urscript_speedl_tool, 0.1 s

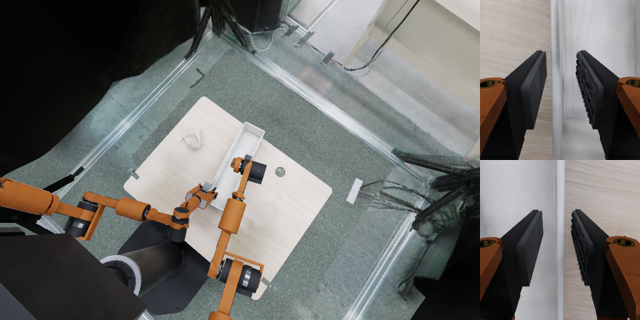R 25 1117 241, 10 98 18, 90 -1 -44, 23. L -125 1117 152, 18 92 36, 89 0 -45, 24. Camera 1202, 0 97 24, 100 0 0

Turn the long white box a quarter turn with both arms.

speedl(in_tool([0.009, 0.001, -0.001, 0.00, 0.00, 0.00]), a=5) # right
rq_move(255) # right
speedl(in_tool([0.000, 0.000, 0.000, 0.01, -0.01, -0.09]), a=5) # left
rq_move(255) # left
